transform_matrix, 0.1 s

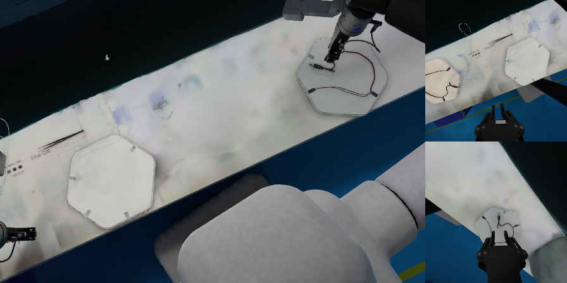R 308 -441 126, 0 0 -100, 58 -81 0, 26. L 335 368 153, 0 0 -100, -50 -86 0, 17. Camera 110 37 1093, 18 -12 -98, -56 -83 0
right matrix: 0.812 0.583 -0.004 0.308 0.583 -0.812 0.002 -0.441 -0.002 -0.004 -1.000 0.126; gripper: 0.026
left matrix: 0.863 -0.505 -0.004 0.335 -0.505 -0.863 0.003 0.368 -0.005 -0.001 -1.000 0.153; gripper: 0.017

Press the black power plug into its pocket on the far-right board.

right matrix: 0.803 0.596 -0.002 0.312 0.596 -0.803 0.009 -0.438 0.004 -0.009 -1.000 0.101
left matrix: 0.864 -0.504 -0.002 0.336 -0.504 -0.864 0.003 0.368 -0.004 -0.001 -1.000 0.153
